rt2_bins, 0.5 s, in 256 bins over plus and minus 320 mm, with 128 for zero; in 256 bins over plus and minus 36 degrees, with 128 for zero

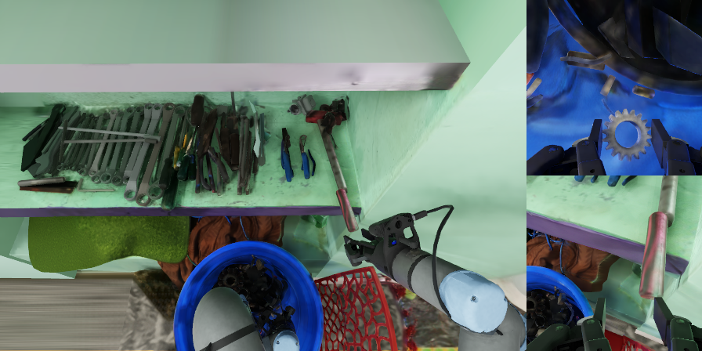R 363 -221 71, 55 27 -79, 40 -92 -4, 44. L 203 -73 -495, 29 0 -96, 83 -51 25, 44. Camera 148 2 756, 48 1 -87, 4 -100 0

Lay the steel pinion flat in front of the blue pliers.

0 128 128 128 128 128 128 126 126 130 130 128 133 123 157
